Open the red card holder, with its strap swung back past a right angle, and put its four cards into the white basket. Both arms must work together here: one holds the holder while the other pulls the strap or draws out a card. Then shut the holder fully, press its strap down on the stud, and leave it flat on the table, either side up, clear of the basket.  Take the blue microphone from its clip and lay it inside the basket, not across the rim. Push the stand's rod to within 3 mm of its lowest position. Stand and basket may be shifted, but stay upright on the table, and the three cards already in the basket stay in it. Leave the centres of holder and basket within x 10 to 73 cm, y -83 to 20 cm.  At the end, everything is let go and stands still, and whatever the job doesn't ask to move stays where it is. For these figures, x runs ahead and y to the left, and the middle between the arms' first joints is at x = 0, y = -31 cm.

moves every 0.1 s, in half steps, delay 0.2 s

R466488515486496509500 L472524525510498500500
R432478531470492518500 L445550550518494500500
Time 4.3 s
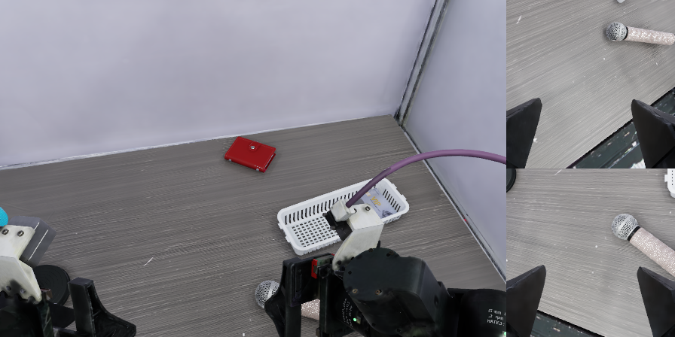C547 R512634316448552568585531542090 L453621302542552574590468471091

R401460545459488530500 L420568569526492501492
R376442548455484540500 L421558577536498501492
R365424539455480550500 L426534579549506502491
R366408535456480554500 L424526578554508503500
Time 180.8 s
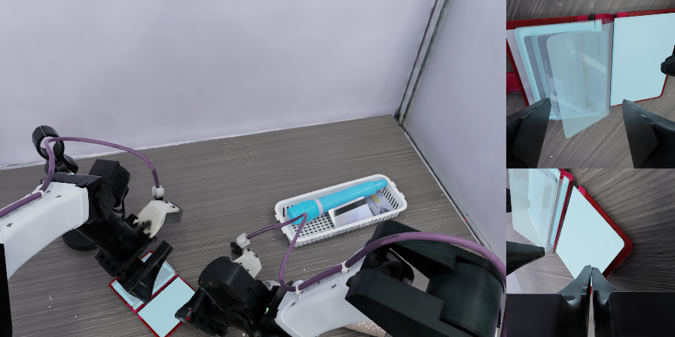C547 R464684331439563548566574487000 L446679341535593504570476433073

R520482484500500500500 L511496498
R529464477499502504500
R536450473498504508500 L493498503
R537444471498506512500 L491500504
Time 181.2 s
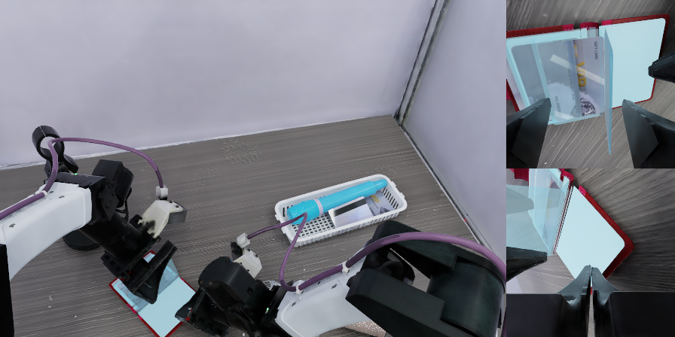C547 R465683331440563548567573487000 L449679341539592503568473432073

R530450474497508516500 L491500504
R528468475495508513500 L493500505
R527480477493508513500 L495500503
R521480480493508513500 L497500504
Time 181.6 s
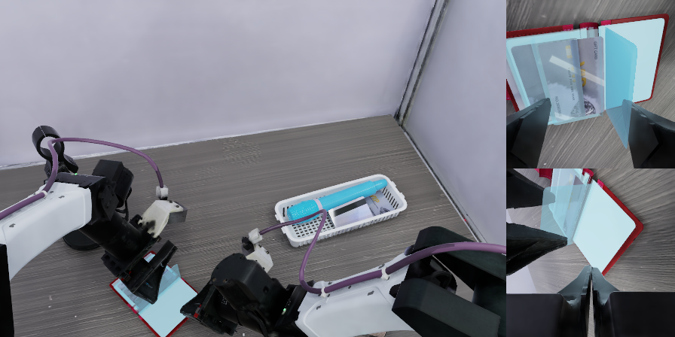C547 R469675330438560551562577486000 L449679341540592503568473432073

R516474481495506515500 L497500504
R512468484497506516500 L495500503
R512468482497506516500 L497500504
R512470484497506516500 L498500502
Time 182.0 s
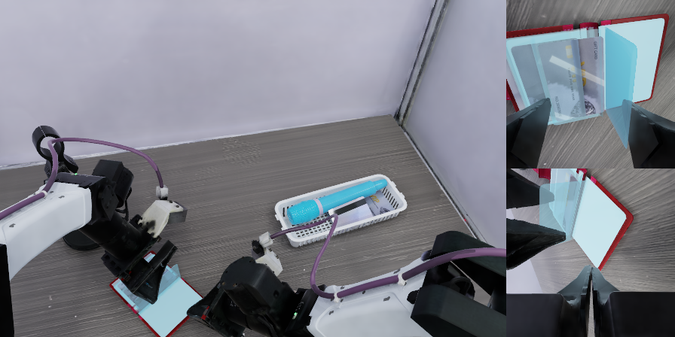C547 R471674328438559551560578482000 L449679341540592503568473432073

R510478484497504514500
R508484483498502512500
R505490485498502510500
R505490485498500508500
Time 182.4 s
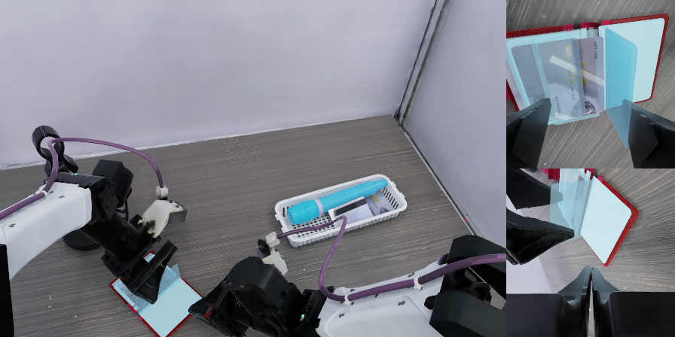C547 R472671328437557552557580481000 L449679341540592503568473432073

R505490487498500508500
R505490485498500508500
R503490486498500508500
R498490489
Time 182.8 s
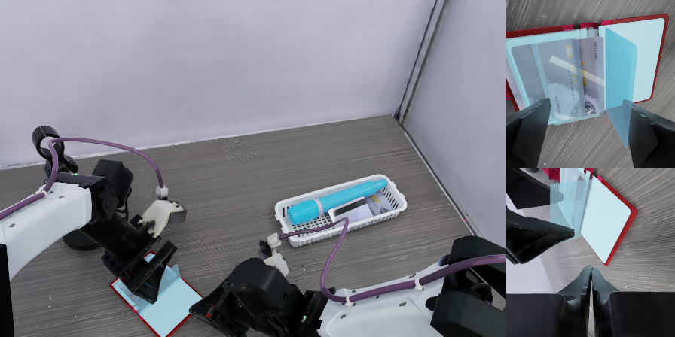C547 R473671328437557552556581480000 L449679341540592503568473432073

R497492495
hold
hold
R502504500
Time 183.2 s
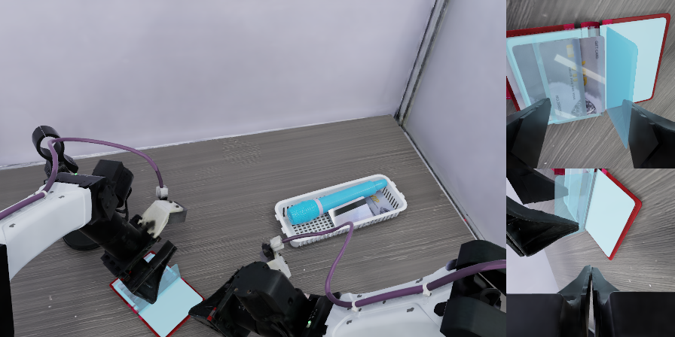C547 R473669326435555552553582480000 L449679341539592503568473432073

hold
L497488495500496500500
L494476491500492500500
L495468483500490500500
L501458478502488500500
L513454466502488500500
L527452461502490500500
L538458457502492500493
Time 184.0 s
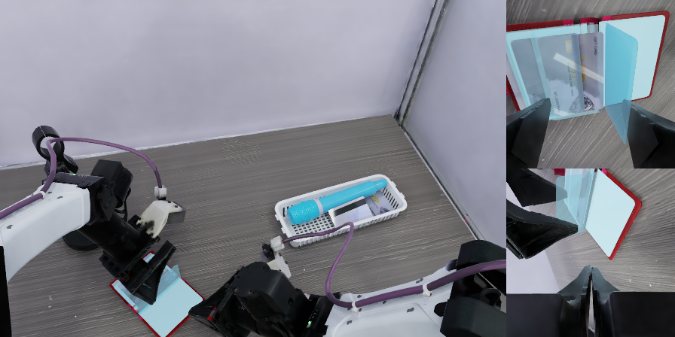C547 R473669326435555552553582479000 L448677340538592504570474433073

L544468456500494498493
L532478464498494498495
L524486472500492498490
L521492480502492498490
